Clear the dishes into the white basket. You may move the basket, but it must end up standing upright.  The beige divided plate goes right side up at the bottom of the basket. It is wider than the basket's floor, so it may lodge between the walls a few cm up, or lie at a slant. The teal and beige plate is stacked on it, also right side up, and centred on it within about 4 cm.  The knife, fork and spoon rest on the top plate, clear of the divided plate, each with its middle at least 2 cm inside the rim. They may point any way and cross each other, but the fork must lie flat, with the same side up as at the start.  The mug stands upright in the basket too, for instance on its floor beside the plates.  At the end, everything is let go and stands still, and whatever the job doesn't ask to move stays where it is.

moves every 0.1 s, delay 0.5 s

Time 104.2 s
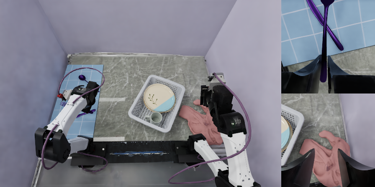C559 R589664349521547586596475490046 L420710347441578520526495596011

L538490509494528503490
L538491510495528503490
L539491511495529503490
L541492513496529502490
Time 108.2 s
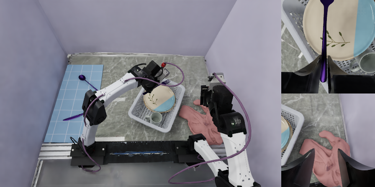C559 R589664349521547586596475490046 L522700374541584535560504420011

L509510503501504498490
L509509503501504498490
L508509502500504498490
L507506501500503498490
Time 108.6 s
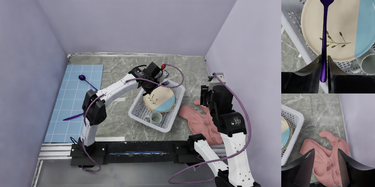C559 R589664349521547586596475490046 L522703374540585535560504420011

L504503500
hold
hold
hold
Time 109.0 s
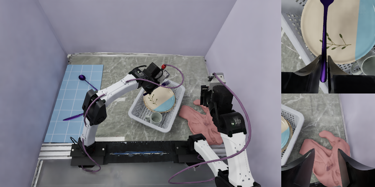C559 R589664349521547586596475490046 L523704375541584535559505420011

L499498500
L498499500
hold
hold
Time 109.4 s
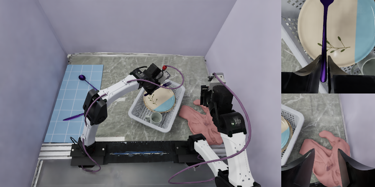C559 R589664349521547586596475490046 L524706375543583534557504418011

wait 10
L504505491501499500490
L507510484502499499490
L509510482503498498490
L513503486505498496490
L514493495507497493490
L513490501507497492490
L510491502507497493490
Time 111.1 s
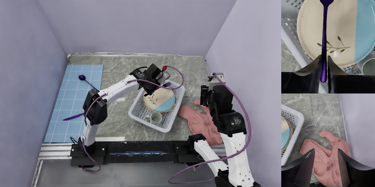C559 R589664349521547586596475490046 L524706375543584534557503418011

L509493503506497494490
L509493503505497495490
L508493503505498495490
L508493504505498495490
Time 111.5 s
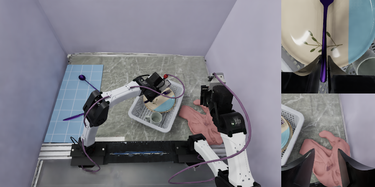C559 R589664349521547586596475490046 L525716367541586531556503417011

L506496503505498496490
L506493503504498496490
L505492502504498497490
L504491501503498497490
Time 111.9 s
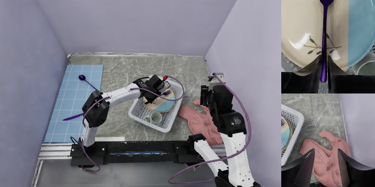C559 R589664349521547586596475490046 L526718367542585532557503418011

L504490501503498498490
L504490501503498498490
L503490501503498498490
L503490501503498498490
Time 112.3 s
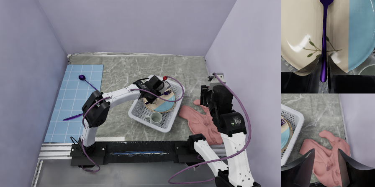C559 R589664349521547586596475490046 L527719367544583534557504418011

L503491502502499498490
L502492502
L502495502
L502497502
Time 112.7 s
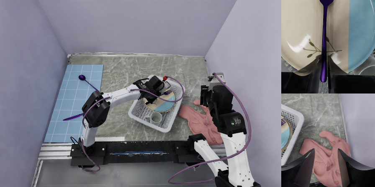C559 R589664349521547586596475490046 L527719367544583534557504418011

L502498502
L502498502
L502498502
L502498501
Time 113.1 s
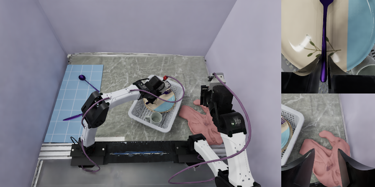C559 R589664349521547586596475490046 L527718367544582536558505419011

L501498501
L501498501
L501498501
L501498501
L501499501
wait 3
L500500500500500500523
L500500500500500500523
L500500500500500500521
hold
hold
L499502499
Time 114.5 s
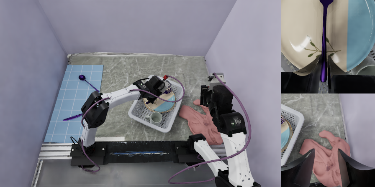C559 R589664349521547586596475490046 L528717368544582537558505419011

L499502499
L499502500
hold
L493492495
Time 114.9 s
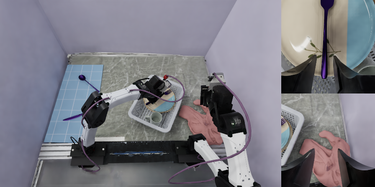C559 R589664349521547586596475490046 L528717368545581537558505419033

L487481491
L478466488500498500500
L471454487500497500500
L461463496499491501500
L454478505498485502500
L454495511497482503500
L449506517496479504500
L447512516496478504500
L452514512496480504500
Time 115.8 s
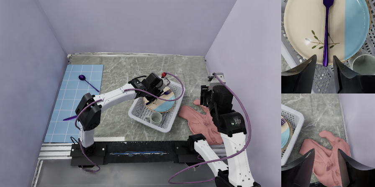C559 R589664349521547586596475490046 L524705365547579539559505419033

L451513513497479503500
L451511514497478503500
L454513513497480503500
L452513515497479502500
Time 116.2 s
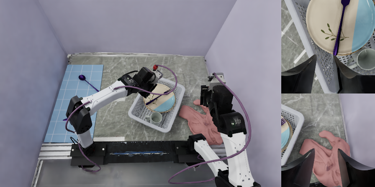C559 R589664349521547586596475490046 L516697369545577546568504427033

L450516514497478502500
L455516512498480502500
L454515514498479502500
L454515516499479502500
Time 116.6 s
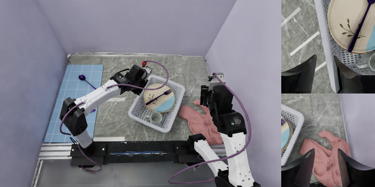C559 R589664349521547586596475490046 L502697374535577553582503443033

L457515515499480502500
L454517516500479502500
L454517516500478501500
L458516515500480501500
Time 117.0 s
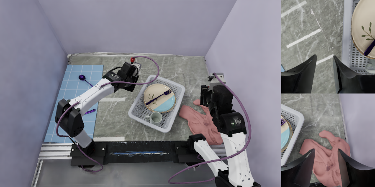C559 R589664349521547586596475490046 L489697379525577558591502459033

L455515516500479501500
L454516517500478501500
L457518514500480501500
L455521515500479502500
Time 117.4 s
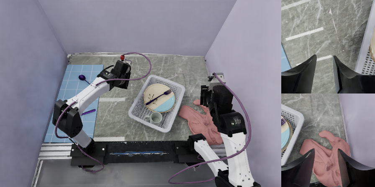C559 R589664349521547586596475490046 L478699384514577562597502476033

L454523514499478502500
L457523514499480502500
L455527515498479502500
L454532515497478502500
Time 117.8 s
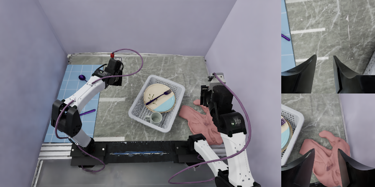C559 R589664349521547586596475490046 L466700390503576565600501495033

L457536513496479503500
L456539513496479503500
L455538514497478503500
L456536513497479502500
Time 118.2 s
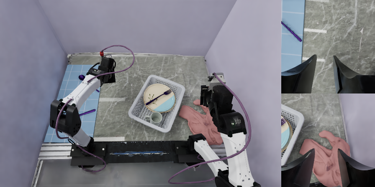C559 R589664349521547586596475490046 L454700395492573567599499513033

L454538513497478502500
L454538513497478502500
L456535513497479503500
L455534514498479503500
